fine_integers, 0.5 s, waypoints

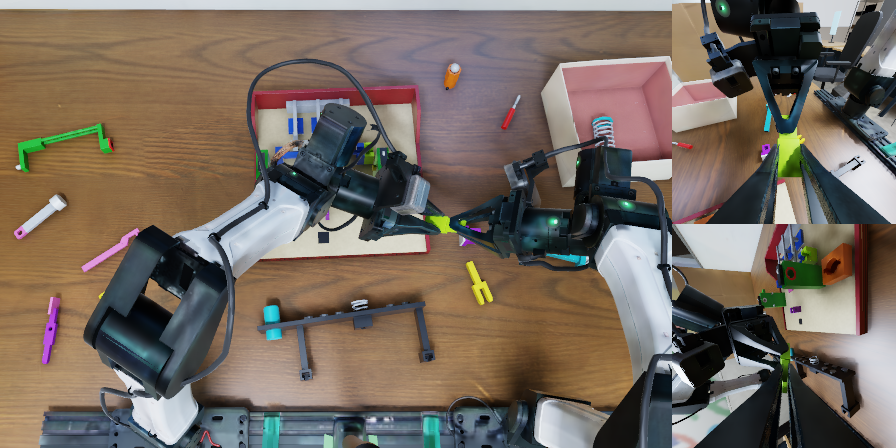R 270 -144 177, 23 85 -48, -13 -47 -88, 6. L 278 -110 167, -25 -93 -27, -97 26 0, 21. Camera 24 27 900, 32 0 -95, 0 -100 0
26982,-14440,17669,-20596,2715,-1577,605,27752,-11040,16736,11825,-15392,8974,2129

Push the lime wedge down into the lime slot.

26952,-14375,17666,-20615,2682,-1572,0,27735,-11031,16709,11813,-15382,9003,3606
